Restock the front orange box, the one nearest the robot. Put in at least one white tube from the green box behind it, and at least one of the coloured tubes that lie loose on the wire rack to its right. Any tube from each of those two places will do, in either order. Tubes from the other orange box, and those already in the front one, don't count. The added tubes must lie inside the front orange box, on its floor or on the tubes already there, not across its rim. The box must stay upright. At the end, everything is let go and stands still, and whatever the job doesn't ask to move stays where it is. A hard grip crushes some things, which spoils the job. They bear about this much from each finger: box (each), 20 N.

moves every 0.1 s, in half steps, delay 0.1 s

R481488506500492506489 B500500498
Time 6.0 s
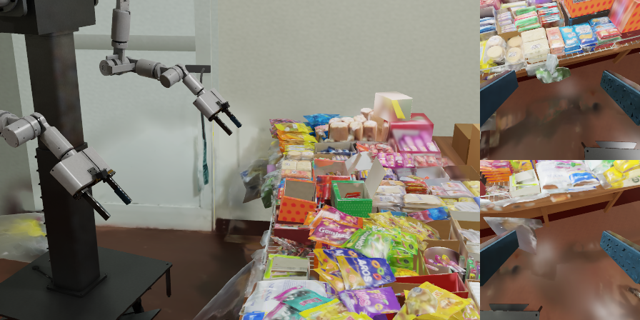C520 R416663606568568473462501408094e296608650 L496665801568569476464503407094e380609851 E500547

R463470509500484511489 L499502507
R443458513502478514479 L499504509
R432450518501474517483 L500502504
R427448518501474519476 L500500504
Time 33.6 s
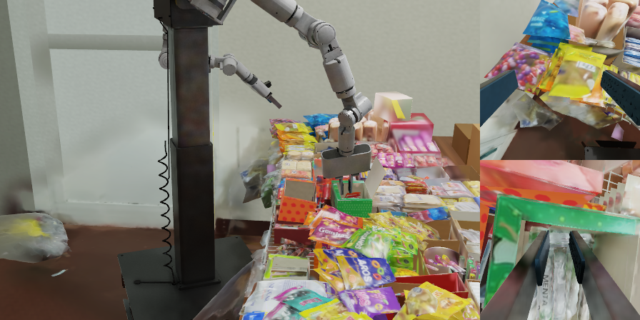C520 R592693706512592538598484508022e560554679 L544666905567570526533503406094e424604867 E500547

R499504502
R499504502
R499506502
R499506502
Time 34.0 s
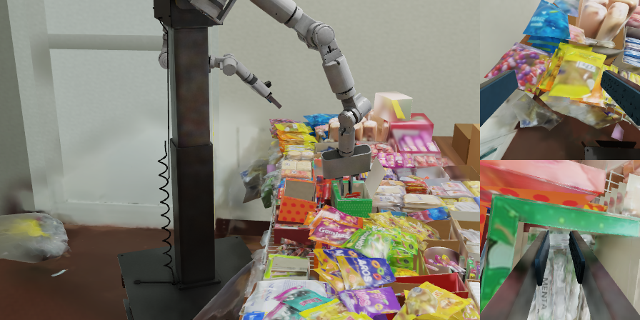C520 R592694707512592538598484508022e560555680 L544666905567570526533503406094e424604867 E500547

hold
hold
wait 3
R501500498502502501500
R501502496
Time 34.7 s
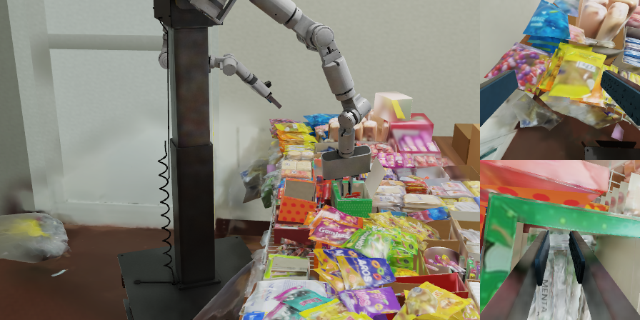C520 R592695707512592539598484508022e559556680 L544666905567570526533503406094e424604867 E500547

R501502496
R504500495
R502500494
R501502496
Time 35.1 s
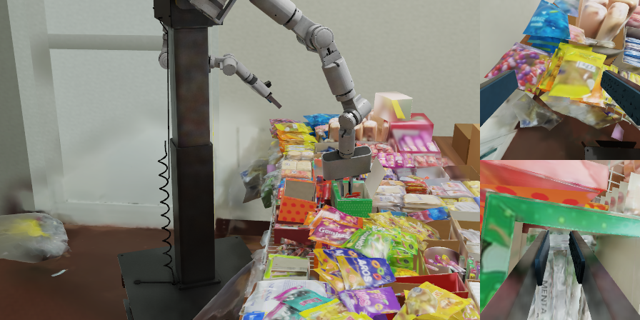C520 R592695706512591539598484507022e559557679 L544666905567570526533503406094e424604867 E500547

hold
R501500496
R502502494
R502502494
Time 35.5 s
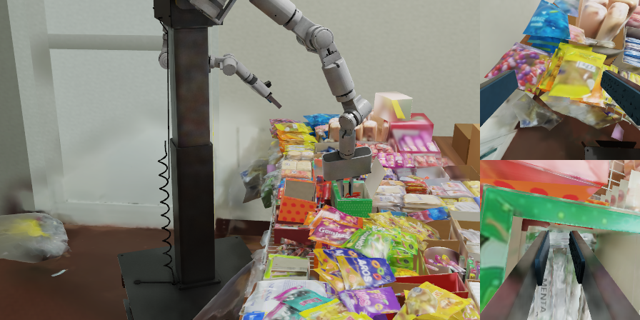C520 R592696706512591539598484507022e559557679 L544666905567570526533503406094e424604867 E500547

R500502494
R500502494
R502502494
hold
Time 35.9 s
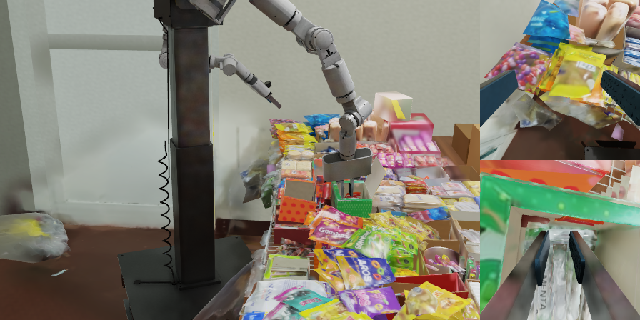C520 R592696705512591539598484507022e559558678 L544666905567570526533503406094e424604867 E500547

R499500497
R499500496
R502502494
R502502494
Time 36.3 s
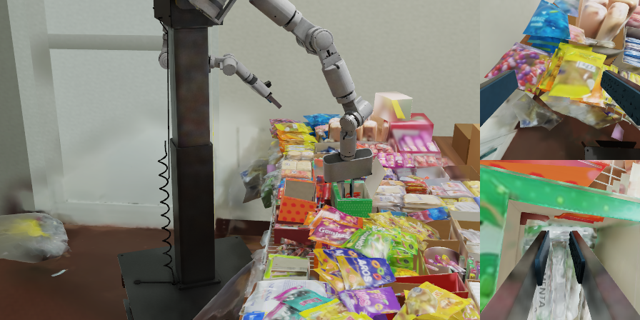C520 R593696704512591539598484508022e559558677 L544666905567570526533503406094e424604867 E500547

R499502496
R499502496
R501500496
R501500496
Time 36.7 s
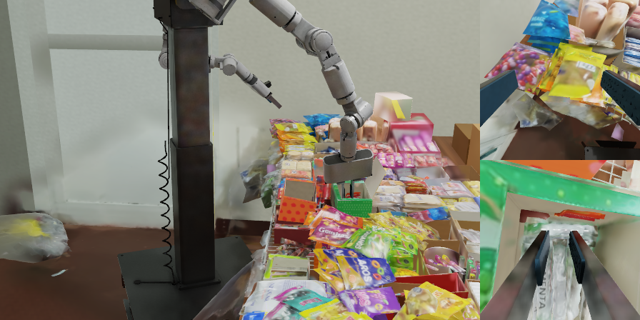C520 R593697703512591539598484507022e558559677 L544666905567570526533503406094e424604867 E500547

R501502496
R500504494
R500502494
R500502494
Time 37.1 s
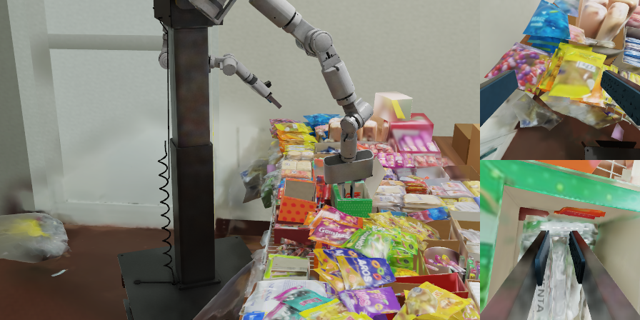C520 R593697702512591539598484507022e558560676 L544666905567570526533503406094e424604867 E500547

R500502494
R499502496
hold
hold
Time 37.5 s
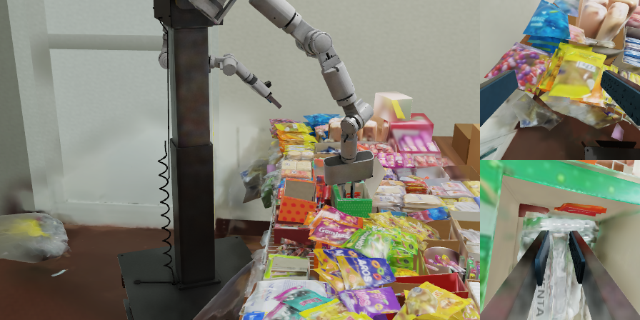C520 R593697702512591539598484507022e558560676 L544666905567570526533503406094e424604867 E500547

hold
R500498500500502500478
R501500498500502500478
R503500499500500500486
R500500500500500500486
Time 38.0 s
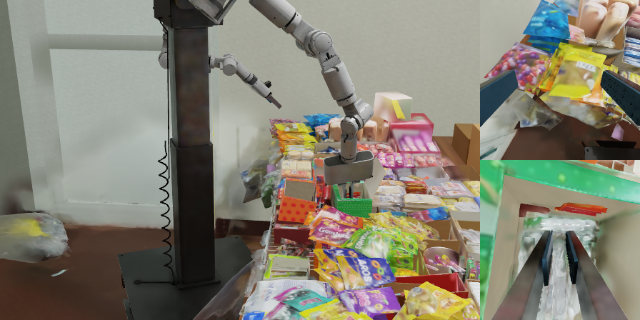C520 R593697701512591539599484507014e558559676 L544666905567570526533503406094e424604867 E500547

R499500502500502500486
R500468500497504501490
R500440500494506505490
R494414505492512506490
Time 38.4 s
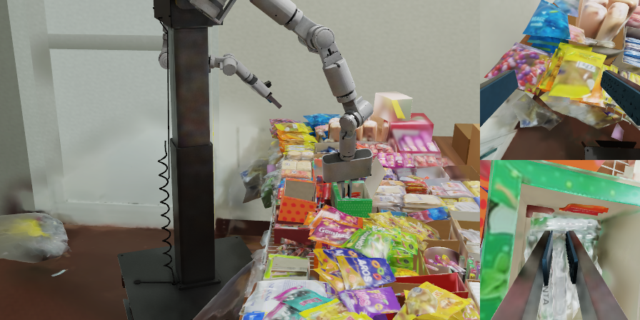C520 R592692701511592537599486505014e561551678 L544666905567570526533503406094e424604867 E500547

R477400505489514509490
R451410516489514509490
R427428519489512507490
R422434519491512508490
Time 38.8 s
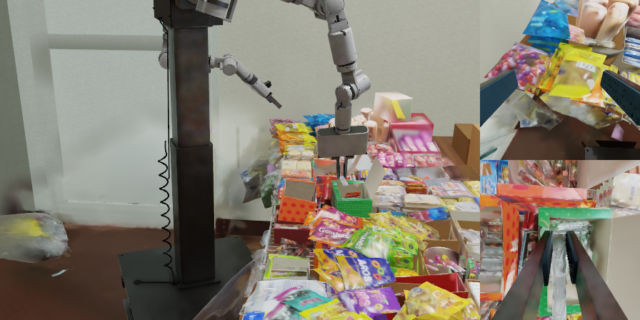C520 R580674703507596527600493496014e567529682 L544666905567570526533503406094e424604867 E500547

R419436518491514510490
R421440519489514507490
R427444519489512507490
R462470509494506504490
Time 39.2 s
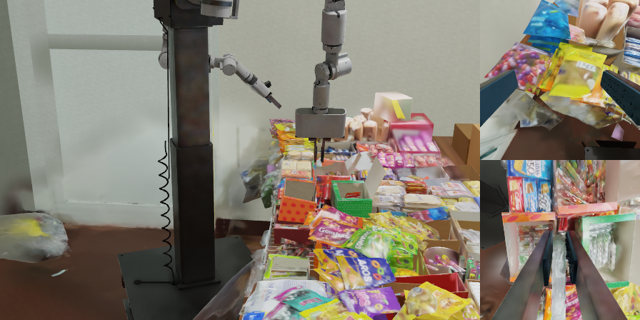C520 R565663706504598521599499488014e567517682 L544666905567570526533503406094e423604867 E500547

R495492503
hold
hold
R496512499
R492522499
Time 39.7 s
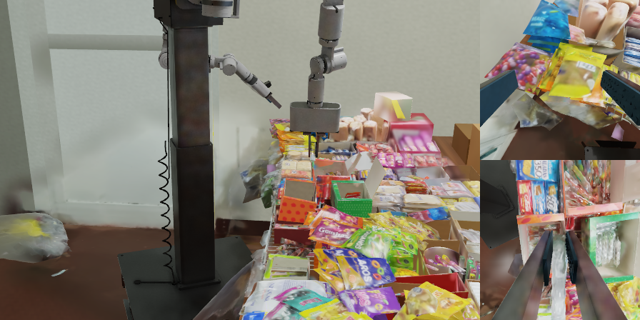C520 R562661707503598519599499486013e567515681 L544666905567570526533503406094e424604867 E500547

R489526501
R489526501
R489522501
R491522501
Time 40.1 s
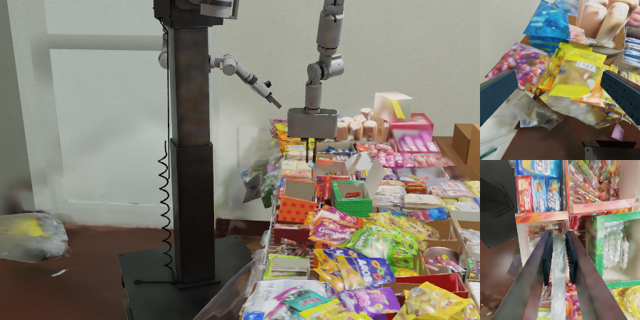C520 R560666707503598519599500486013e567521678 L544666905567570526533503406094e424604867 E500547

R491526501
R489528501
R489526501
R489526501
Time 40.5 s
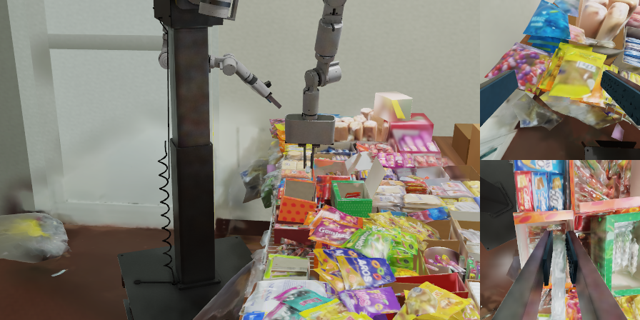C520 R558671708503598519599499486013e567526676 L544666905567570526533503406094e424604867 E500547

R491526501
R489526501
R492518499
R494520500
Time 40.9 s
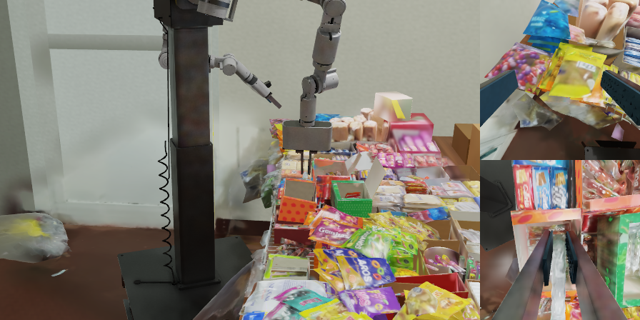C520 R556677708503598519599500486013e566533674 L544666905567570526533503406094e424604867 E500547

R496524501
R494528500
R494528500
R496516501
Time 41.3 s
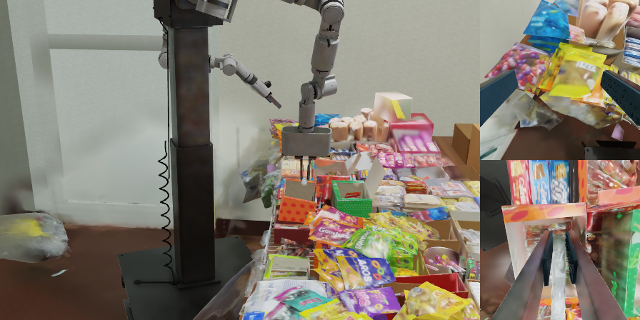C520 R556682707504598519599499486013e566537674 L544666905567570526533503406094e424604867 E500547

R497516501
R497524501
R496528501
R496526501
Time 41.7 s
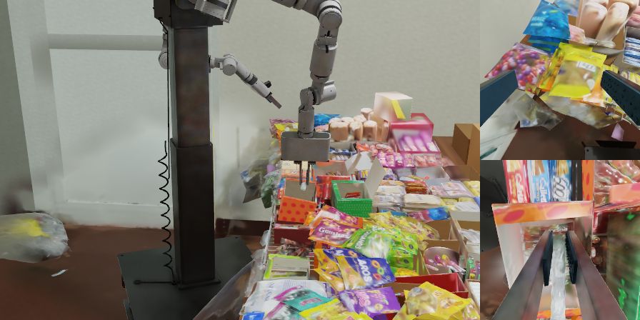C520 R555686708504598519599499486013e565542675 L544666905567570526533503406094e424604867 E500547

R497526501
R498528499
R497528501
R497524501
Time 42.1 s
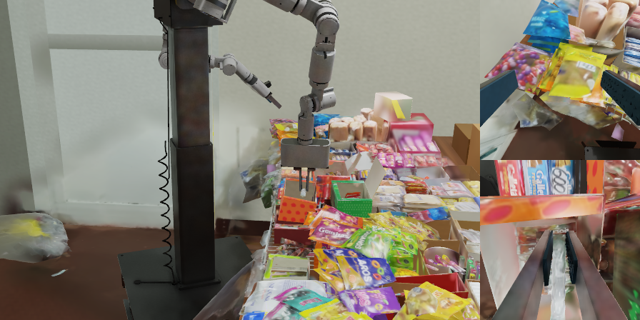C520 R555693708504598519599499486013e563547678 L544666905567570526533503406094e424604867 E500547

R497524501
R498528499
R497526501
R496522501
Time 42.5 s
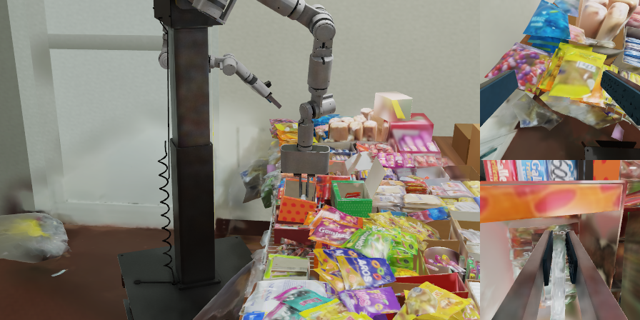C520 R555698708504598519599499486013e561552681 L544666905567570526533503406094e424604867 E500547

R497520501
R498512499500500500514e494508519
R497502501502500501513
R499500502500496500508
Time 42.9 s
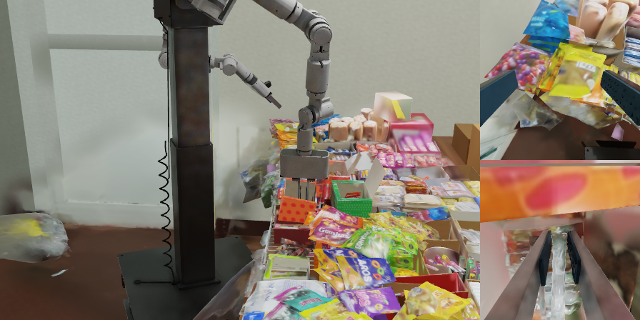C520 R555701708503598520599500486026e559554684 L544666905567570526533503406094e424604867 E500547

hold
hold
hold
R499472502
